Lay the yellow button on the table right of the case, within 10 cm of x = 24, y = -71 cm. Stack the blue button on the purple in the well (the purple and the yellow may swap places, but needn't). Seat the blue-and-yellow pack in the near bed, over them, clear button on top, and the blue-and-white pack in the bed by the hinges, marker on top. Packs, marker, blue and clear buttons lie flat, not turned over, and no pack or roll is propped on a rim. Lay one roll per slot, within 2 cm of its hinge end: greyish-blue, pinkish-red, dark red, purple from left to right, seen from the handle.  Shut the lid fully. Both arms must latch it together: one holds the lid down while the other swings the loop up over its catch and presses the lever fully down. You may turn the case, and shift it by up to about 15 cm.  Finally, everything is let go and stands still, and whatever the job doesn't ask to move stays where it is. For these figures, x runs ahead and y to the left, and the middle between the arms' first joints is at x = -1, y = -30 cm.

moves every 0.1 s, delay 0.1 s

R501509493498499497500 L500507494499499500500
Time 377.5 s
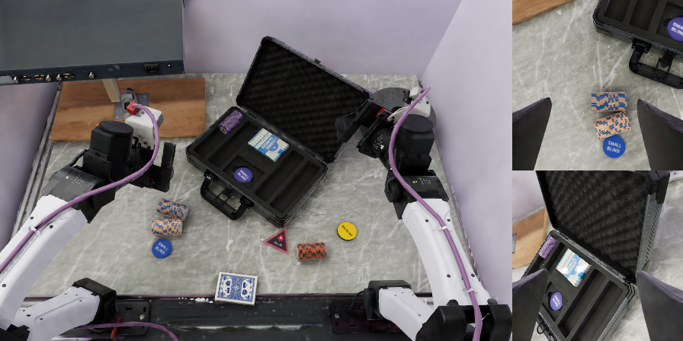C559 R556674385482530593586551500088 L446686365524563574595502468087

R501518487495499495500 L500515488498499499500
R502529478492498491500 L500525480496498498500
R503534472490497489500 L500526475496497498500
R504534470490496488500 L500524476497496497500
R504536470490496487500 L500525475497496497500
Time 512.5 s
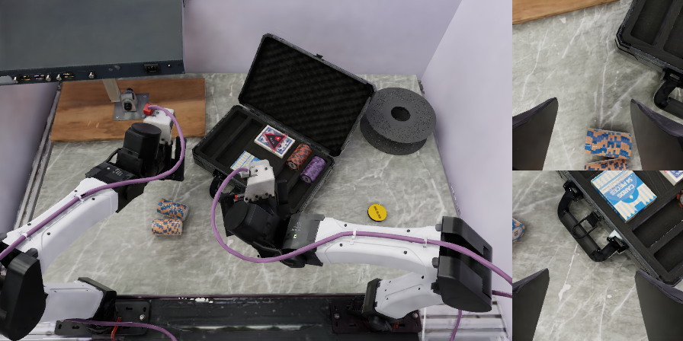C559 R497699347475549583596501528085 L447703378512561578599501485074

R466489507504509506500 L454479489513491500500
R465489507504509506500 L455482488512492500500
R469489507504509505500 L459485487510493501500
R469492506503508504500 L460487486509494501500
R470494506503509502500 L460489484508495502500
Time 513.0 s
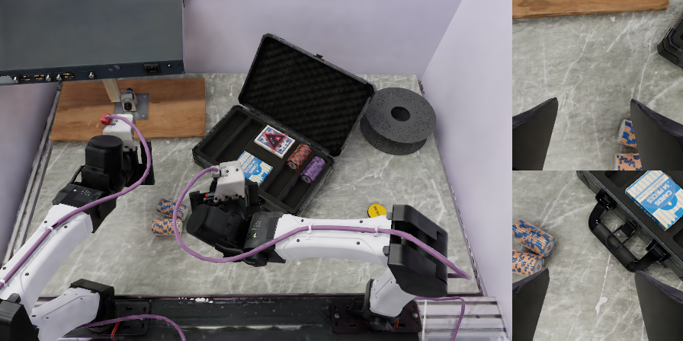C559 R481700348477548585597506523085 L429699373500554584600500500074

R475494506503508502500 L464491484507496502500
R473495505503508501500 L464492483507496502500
R473496504503508501500 L464492483507497502500
R478494505503508500500 L471494487506498503500
R476497504503508500500 L475493488506499503500
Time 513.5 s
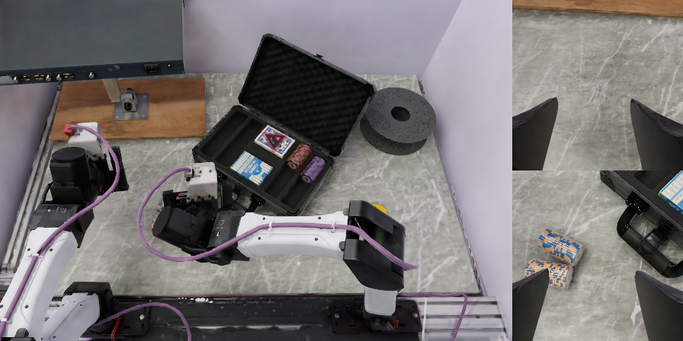C559 R467702348479547586598509519085 L413697367490551586599498512074

R477500504503508499500 L479493490506501503500
R474502505503508500500 L476494488506500503500
R475505505503507499500 L471493487507498503500
R482503504503507499500 L484493491506501504500
R485499505503507499500 L494494496505503504500
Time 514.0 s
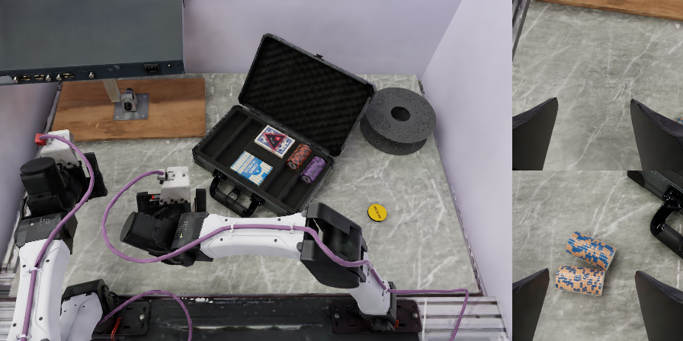C559 R454706348482548586598510514085 L402697362484549586598497520074

R493494505503506499500 L502494500505505504500
R497495505504506498500 L503494501504505504500
R502499504504505498500 L501494500504504504500
R501501504504505498500 L500494500505503504500
R501502504504504498500 L500494500504502504500
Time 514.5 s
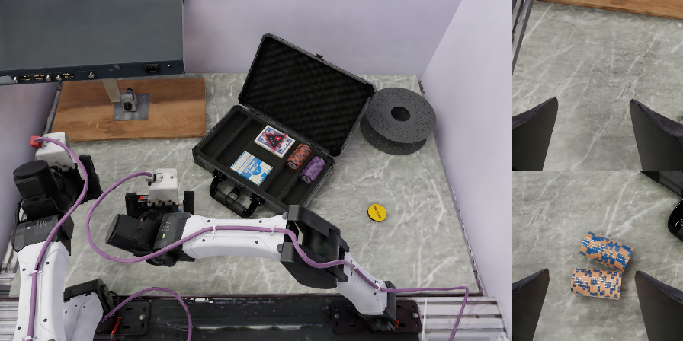C559 R448709348485548586599511511085 L402697361486548586598497518074

R500500504504504498500 L500494501504501503500
R500498505504504499500 L498493504504500502500
R499496505505504500500 L497495503503500501500
R500495505505504499500 L498496503
R500493505505504499500 L500498502
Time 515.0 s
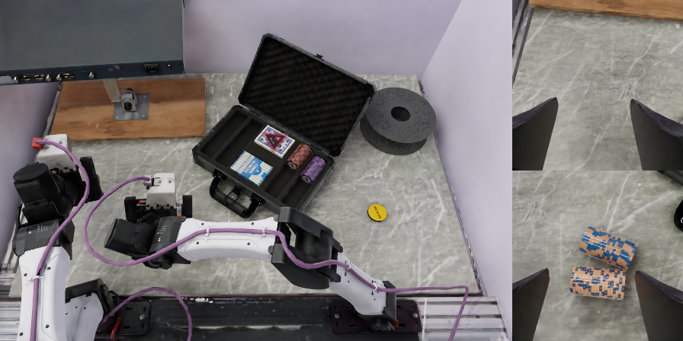C559 R447713348486549586599510511085 L402696361486545588599500515074

R500491505505504500500
R503489505504504500500
R505489504504503499500
R505489504504503499500
R505489504504503499500
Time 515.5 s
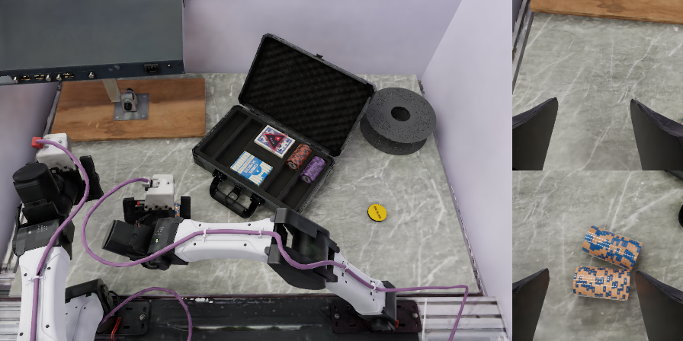C559 R446714348486549586599511510085 L402695362487544589599500515074

R504489504504503499500
R503491503503502499500
R502495502
R502500500
R501502500
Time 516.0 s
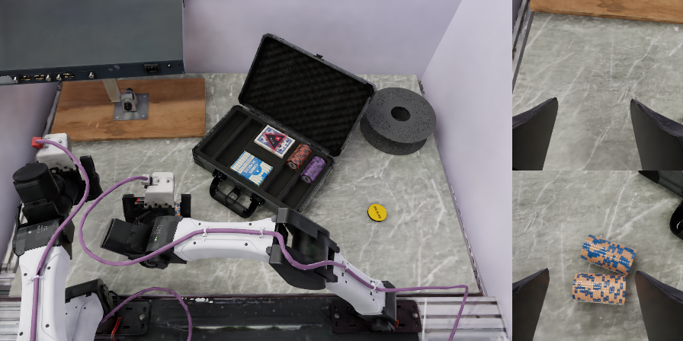C559 R447711350489545588599509508085 L402695362487544589599500515074

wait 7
R500505500500501500500
R500508499499502499500
R500513499499503498500
R500515499499504497500
R501516499499505497500
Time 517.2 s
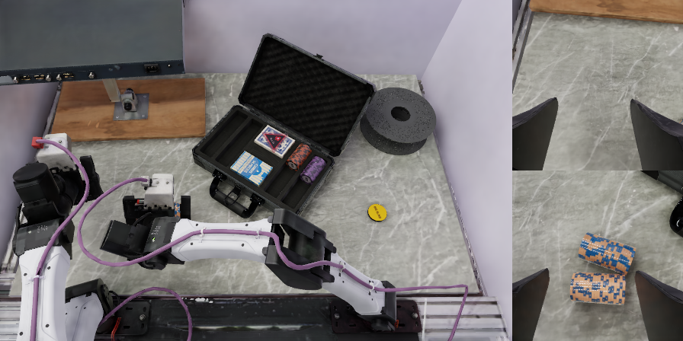C559 R447713350491546588599508506085 L402695362487544589599500515074

R503514499499506496500
R504514500500506496500
R505513500500505496500
R507514500500504495500
R506513500500503495500
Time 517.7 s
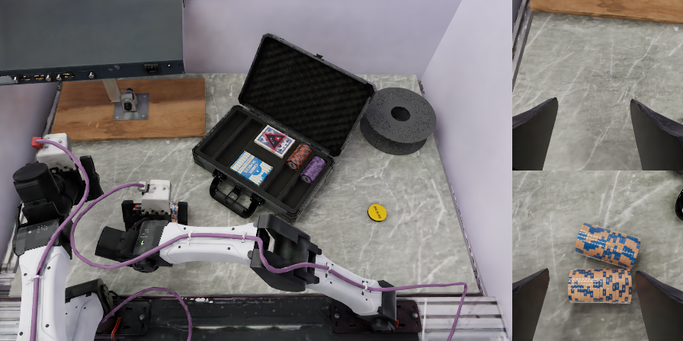C559 R446720349497548588600505501085 L402695362487544589599500515074

R505508501501502497500
R504506501501502497500
R504505501501502498500
R504506501501501497500
R504508501501501497500
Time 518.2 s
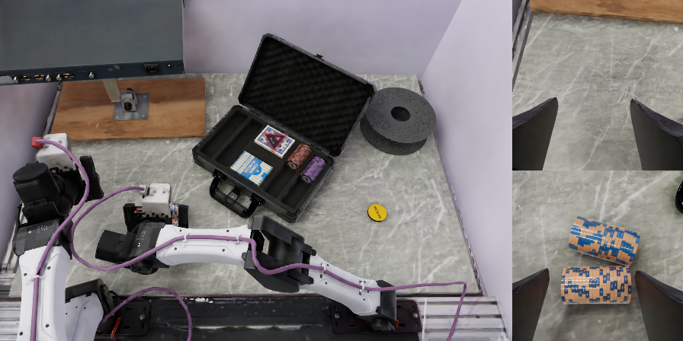C559 R447724349500549587600502499085 L402695362487544589599500515074

R503508501501501497500
R503509501501501497500
R503506501501501497500
R503502501
R502498501
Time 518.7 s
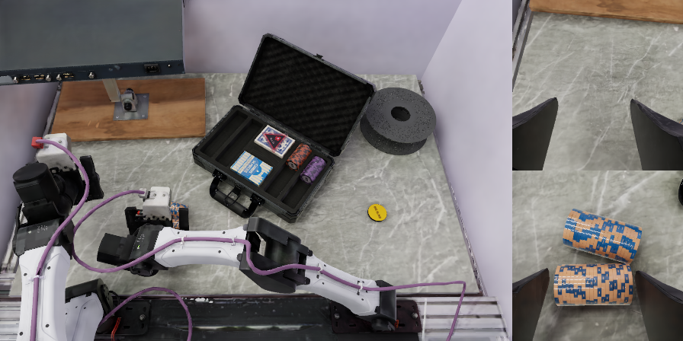C559 R447728349501549587600499499085 L402695362487544589599500515074

R501496501
R502497501
R502497501
R502499501
R502499500
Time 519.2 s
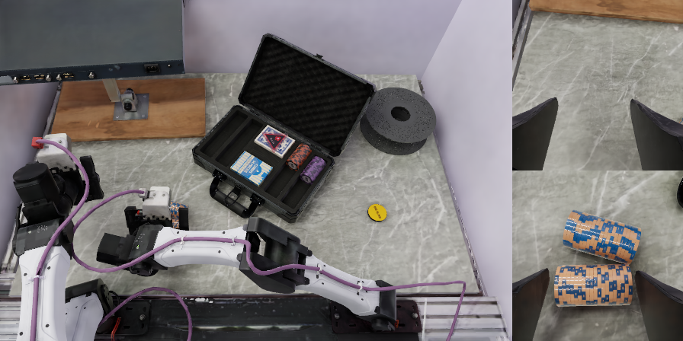C559 R447727349502549587600499499085 L402696362487545589599500515074

hold
hold
hold
hold
hold
R500500500500500500468
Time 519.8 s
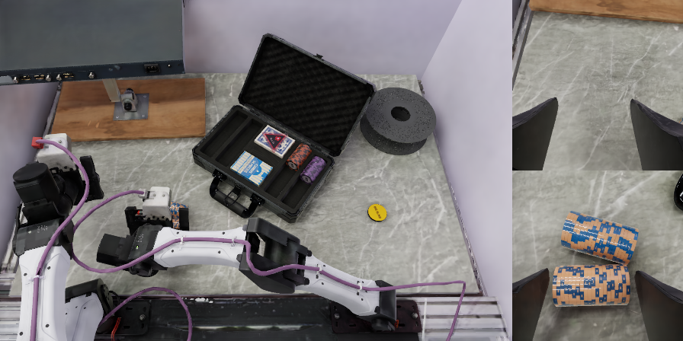C559 R448727349502548588600498498085 L402696362487545589599500515074

R500500500500500500469
R500500500500500500477
R500500500500500500487
R500500500500500500487
R500500500500500500487
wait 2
R500489500500500503490
R500477500501500505490
R500461500501500508490
R500445500502500512490
R501438502502499513490
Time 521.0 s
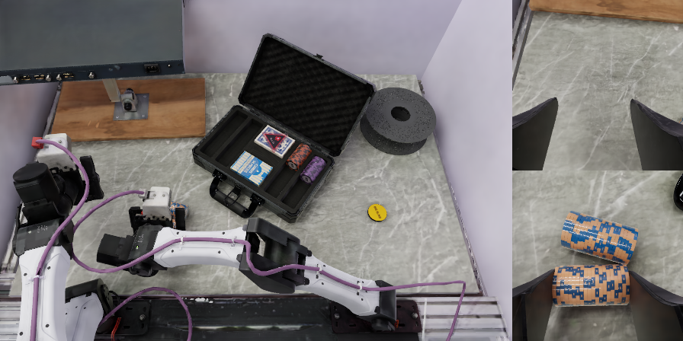C559 R448727349502548588600498498068 L402696362487545589599500515074

R501434503502498514490
R502440508502497513490
R503451512502495511490
R507463517502494508490
R508468521502492506490
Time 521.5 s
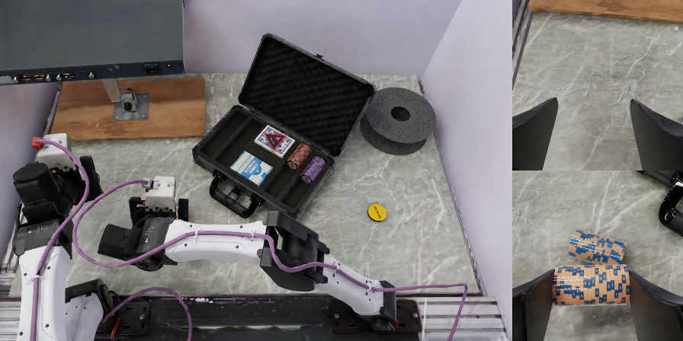C559 R450714349496546589600505502068 L402696362487545589599500515074

R508468527502491507490
R506464529502490508490
R505461530502488509490
R504458531503486510490
R506458533503484510490
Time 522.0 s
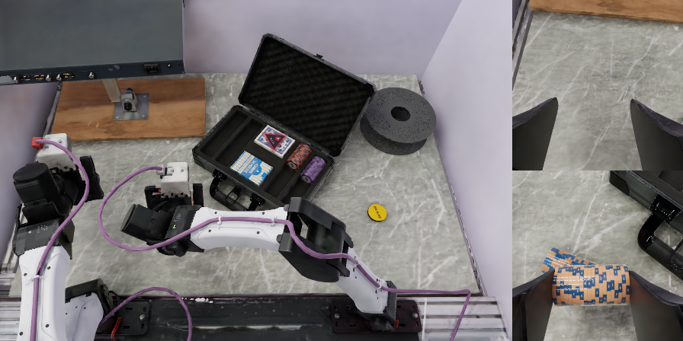C559 R458713357492547588600500509068 L402696362487545589599500515074

R507458535504482510490
R507456538504481510490
R507455540505479510490
R499457529505482511490
R499457528506481511490
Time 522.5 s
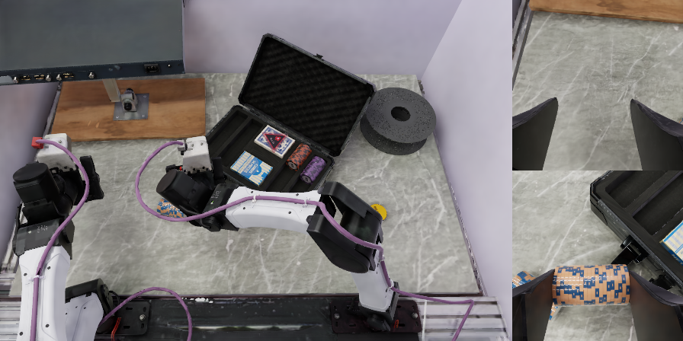C559 R468710370481549585597498523068 L402696362487545589599500515074

R500458529507479511490
R498460524507481511490
R502458530508480511490
R504454535509480511490
R501454529509480512490
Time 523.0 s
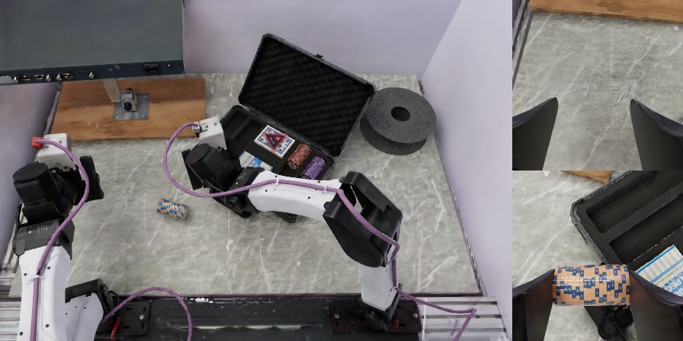C559 R474709380470551580593497537068 L402696362487545589599500515074

R504452532509479511490
R504451532510477511490
R500452527511478512490
R503453531512477512490
R503454533513476512490
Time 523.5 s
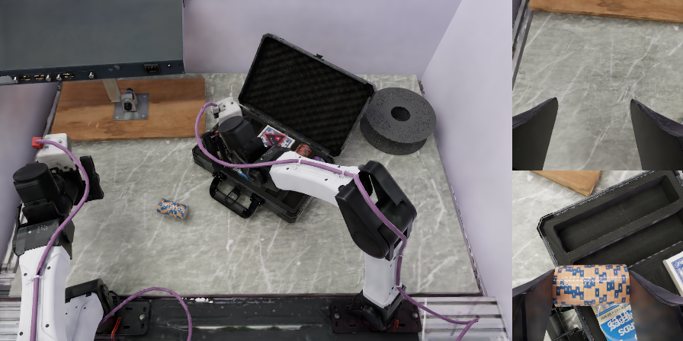C559 R483708393460554574587497549068 L402696362487545589599500515074

R499455527513477512490
R501456531514477511490
R501458534514475510490
R495459530514476511490
R495462533515477510490
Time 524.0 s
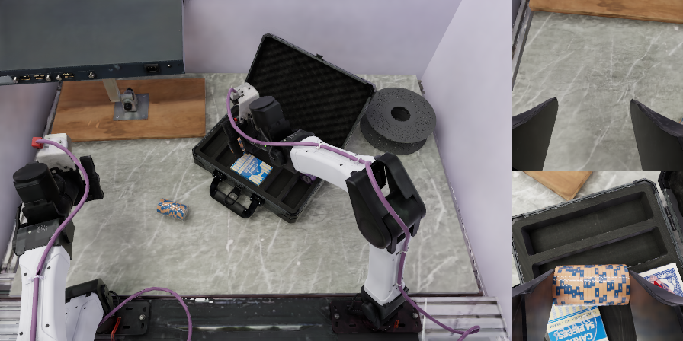C559 R492708402448554566578499562068 L402696362487545589599500515074

R494465529515479510490
R492466526514479509490
R490464523514481510490
R489464521515483510490
R488465517514485510490
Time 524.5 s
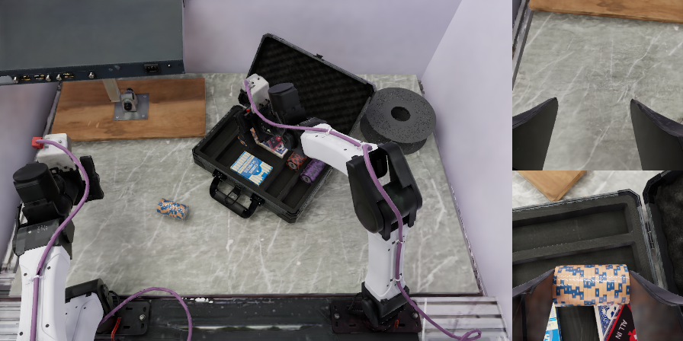C559 R497711410440554559570499572068 L402696362487545589599500515074

R488467515514486509490
R488467516514487509490
R489467516514488509490
R490469517514489509490
R491470517513490509490
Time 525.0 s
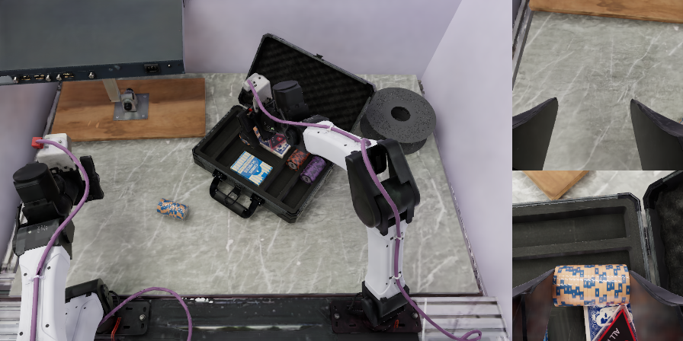C559 R497712412436553556565499576068 L402696362487545589599500515074

R491469515513490509490
R492469514512491509490
R491467512512492509490
R491467511512493509490
R490467511512493509490
